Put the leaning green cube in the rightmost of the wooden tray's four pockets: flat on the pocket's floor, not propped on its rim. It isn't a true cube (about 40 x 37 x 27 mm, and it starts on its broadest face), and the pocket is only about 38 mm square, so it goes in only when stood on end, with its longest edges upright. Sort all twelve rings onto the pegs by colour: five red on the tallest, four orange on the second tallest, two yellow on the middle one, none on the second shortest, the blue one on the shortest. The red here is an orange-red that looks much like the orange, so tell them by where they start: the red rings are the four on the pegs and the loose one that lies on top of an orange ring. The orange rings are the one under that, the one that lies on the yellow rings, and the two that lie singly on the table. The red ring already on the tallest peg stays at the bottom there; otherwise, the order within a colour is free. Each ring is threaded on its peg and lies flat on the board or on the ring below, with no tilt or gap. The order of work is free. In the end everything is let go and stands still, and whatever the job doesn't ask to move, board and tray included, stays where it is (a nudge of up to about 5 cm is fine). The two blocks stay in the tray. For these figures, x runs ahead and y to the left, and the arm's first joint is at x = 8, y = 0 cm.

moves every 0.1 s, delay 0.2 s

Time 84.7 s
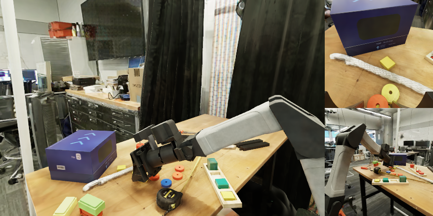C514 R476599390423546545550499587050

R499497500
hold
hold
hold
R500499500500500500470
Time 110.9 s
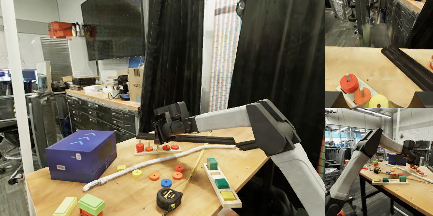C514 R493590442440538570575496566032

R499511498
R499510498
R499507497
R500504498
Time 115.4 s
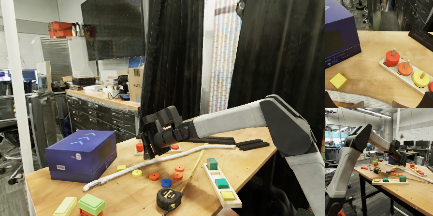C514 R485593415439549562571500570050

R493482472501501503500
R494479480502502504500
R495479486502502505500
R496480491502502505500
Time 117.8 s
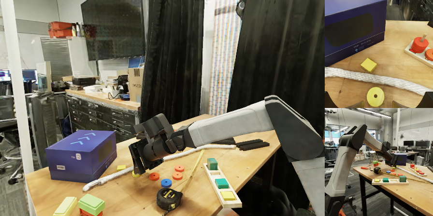C514 R478597396440553559570500571050

R500497500
hold
hold
hold
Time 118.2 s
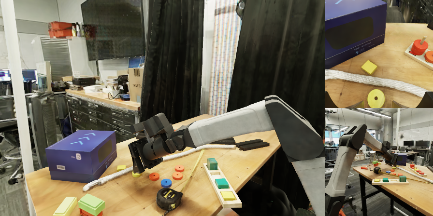C514 R477596396439552560570500571050

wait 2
R496501502
R493502504
R492503504
R493512504
R495522503498500496500
R496527503497500495500
R497524502497500495500
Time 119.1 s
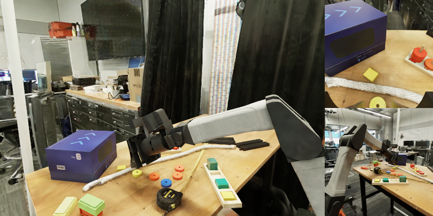C514 R475592398437549561570501571050

R499522501498500496500
R500522500498500496500
R501523500497500495500
R501523500497500495500
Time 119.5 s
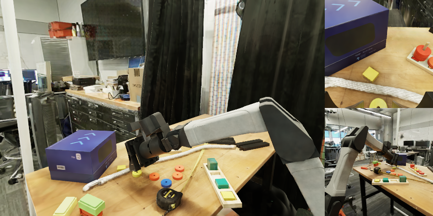C514 R474595398438550560570501571050

R501521500498500496500
R501518499498500496500
R501516499498500496500
R501515500498500497500
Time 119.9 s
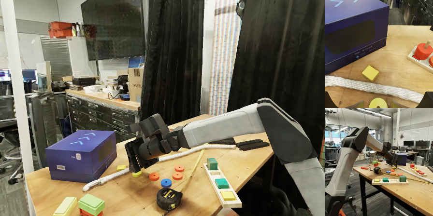C514 R474597399439551560570501571050

R502512499498500497500
R502506499
hold
hold
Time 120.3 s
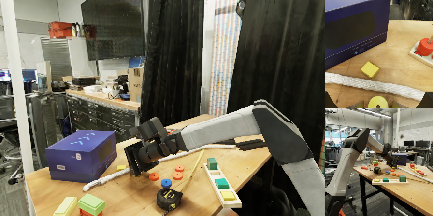C514 R474601399440554559570500571050

hold
hold
R500498501
R499498501
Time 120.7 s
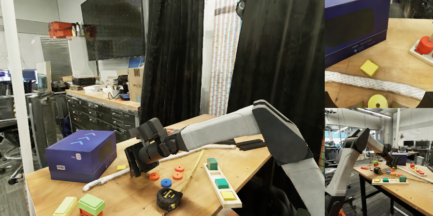C514 R474601398440555559570500571050

R499498500
hold
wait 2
R500500500500500500470
R500500500500500500470
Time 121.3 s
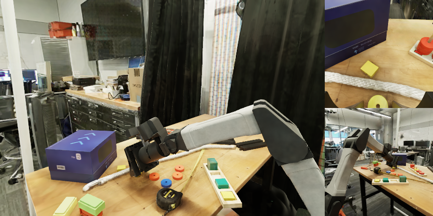C514 R474601398440554559570500571050

R500500500500500500482
R500500500500500500489
R500500500500500500489
R500500500500500500489
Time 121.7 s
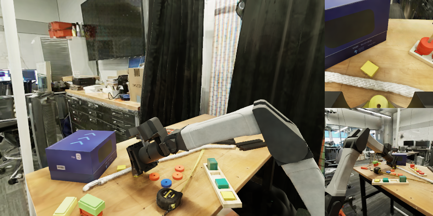C514 R474601398440554559570500571032

R500495500501500501490
R500489500501500502490
R500476500503500505490
R500463500504500507490
R503454503505500509490
R505445506506500511490
R512449516506501510490
R518459524506501509490
R525472534505502506490
R529481537505502504490
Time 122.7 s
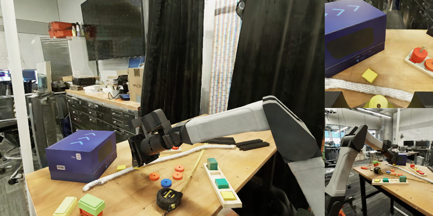C514 R475591400438549561571502571032

R528487532505501502490
R527489528504499502490
R527488528505499502490
R527485529505499502490
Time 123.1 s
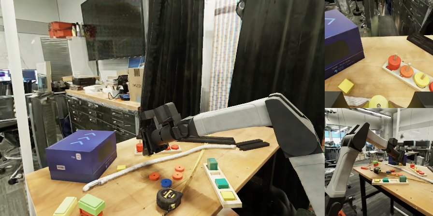C514 R484588413441546566575502566032

R520484520505498502490
R520484520505498502490
R518485520505498502490
R518485520506498502490
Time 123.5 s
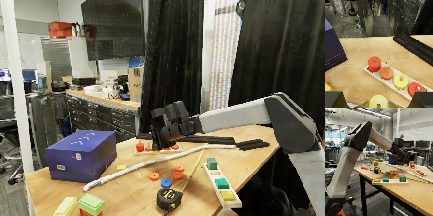C514 R492589422443546568577502564032

R515486517505498502490
R511488517505498502490
R506490514505498502490
R502491513505498502490
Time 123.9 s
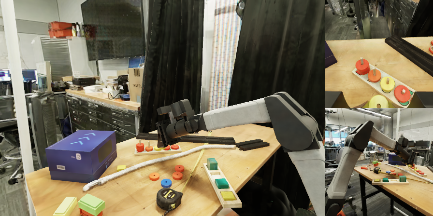C514 R498588429443544569578501563032

R501492514504498502490
R501494514504498501490
R500495511503498501490
R498498509503498501490
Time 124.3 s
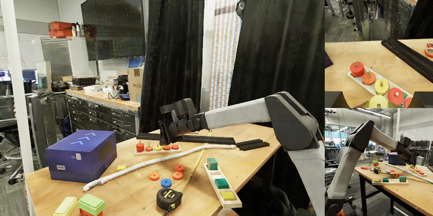C514 R500587432443543570578501563032

R494500509503498501490
R493501510503498501490
R494500510503498500490
R496498507503498500490
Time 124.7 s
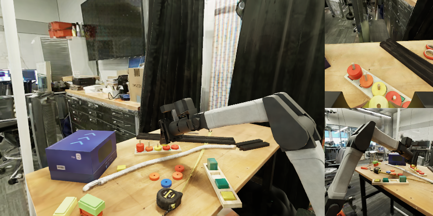C514 R500587434442542570578501563032

R497496505503498501490
R499496504502498501490
R499496504
R499496504
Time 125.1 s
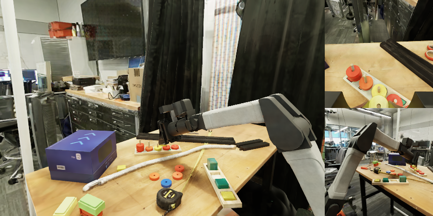C514 R499588435442542570577500563032

R499497504
R499499503
R499500502
hold
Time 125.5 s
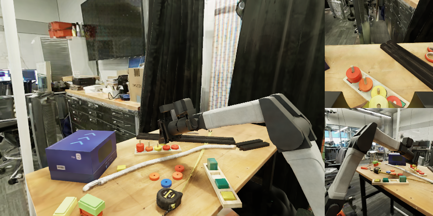C514 R499587436441541570577500564032

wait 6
R499496500500501501490
R498492500500501503490
R496492503500501503490
R495493505500501503490
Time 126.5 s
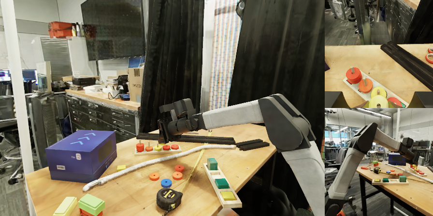C514 R498587436440540570576500565032

R493498506
R493504506
R494512505
R495517504497501500490
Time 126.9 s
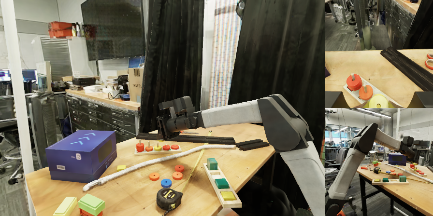C514 R497584438440537571576500565032

R496517503497501499490
R496514503497501500490
R495508502495502503490
R494505500493504506490
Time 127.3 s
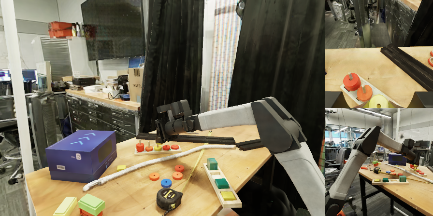C514 R495589440440539570576501565032

R497505502499501500490
R502507503505497492490
R501508500500499497490
R497507498494503505490
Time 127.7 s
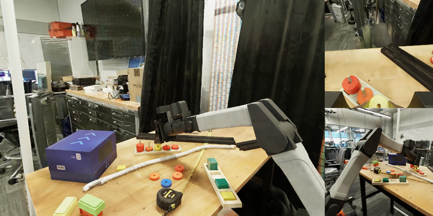C514 R494590441440539570577503564032

R499506499497501501490
R501506502503498494490
R500506500499500498490
R497505497493504505490
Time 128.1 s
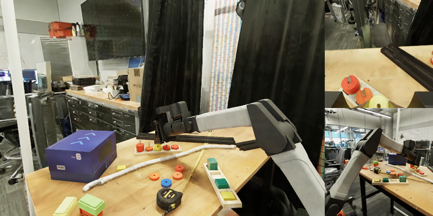C514 R494590442440538570577502564032

R500506498497501500490
R503506501503498493490
R501506499499500498490
R498506497493504505490
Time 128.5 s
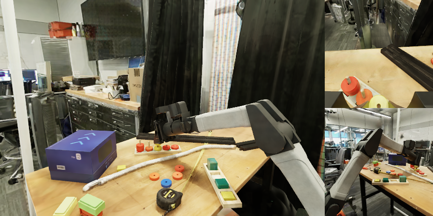C514 R493590442440538570577502564032

R497506496492504506490
R500507499498501499490
R503507501505497491490
R503506501505496491490
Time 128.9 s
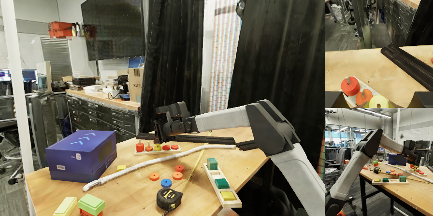C514 R493590442440538570577504564032

R502507500501499495490
R499508498496502501490
R499508497495502502490
R500508497496502501490
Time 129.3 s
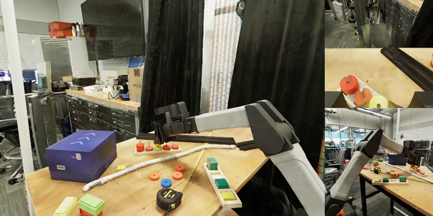C514 R493591443440538570576499565032

R500506497497502501490
R500506498497501500490
R500506498497501500490
R500506498497501500490
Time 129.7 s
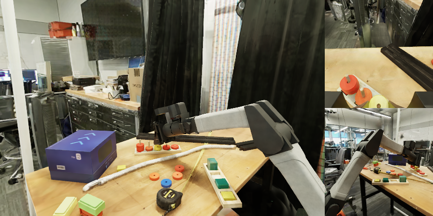C514 R493591443440539570576501565032

R500506498
R501505498
R501504498
R501504498
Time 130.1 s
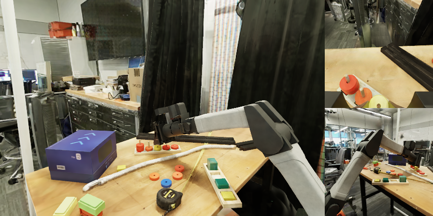C514 R493592443440539570577502564032

R501504498
R501504498
R501503499
R501503499
R501503499
R501503499
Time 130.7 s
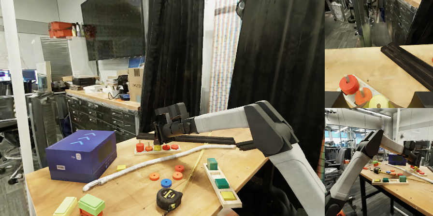C514 R493592443440539570577503564032

R501503499
R501503499
R501503499
R501503499
R501502499
R501503499
R501505499
R501508499499500499490
R501511498498500498490
R502514498498500498490
R502513498498500498514
R502513498498500498512
R502513498498500498510
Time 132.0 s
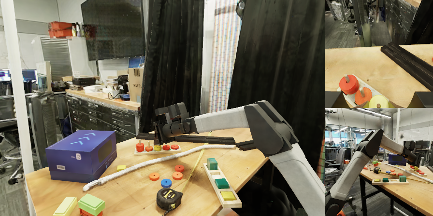C514 R493592443440540570577503564033

R501509499
R500502500
R499498501
R499498501
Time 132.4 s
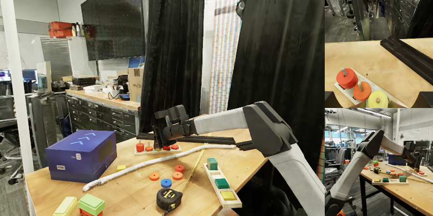C514 R494596442442543569577503564043

R499492501
R499487500502500502500
R500474500504500504500
R500461500506500505500
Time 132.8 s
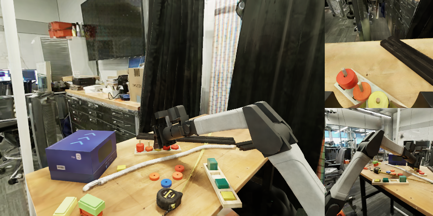C514 R494596442441543569577503564043

R500449499508500507500
R500438498510500509500
R503436492511500509508
R506439485511500509508
R510454474509499507500
R511466465507498506500
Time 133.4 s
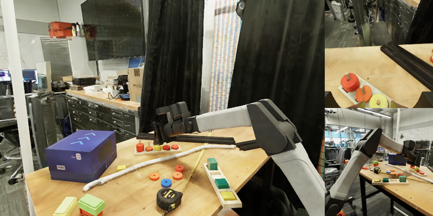C514 R495590441440539570577503564048

R507471473506499505500
R508472473506499505500
R509472472506499505500
R515475465505499504500
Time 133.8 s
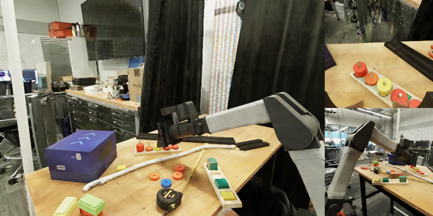C514 R499588430439539569575503566051

R514474463505499504500
R513474463506499504500
R514476463505499504500
R509476476505500505500
